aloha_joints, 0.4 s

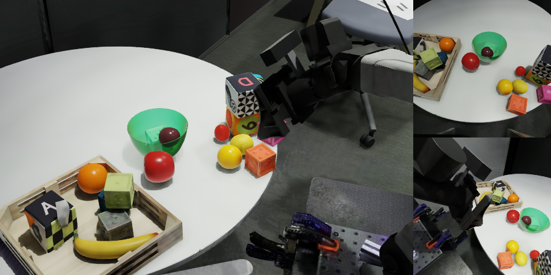R joints -45 75 59 -28 -20 -19, 278 -215 245, 73 -24 -64, -31 -95 0, 74. Camera 165 562 822, 24 -75 -62, -95 -30 0
[-0.790, 1.313, 1.035, -0.483, -0.355, -0.324, 1.00]

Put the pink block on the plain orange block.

[-0.937, 1.455, 1.015, -0.378, -0.432, -0.400, 1.00]
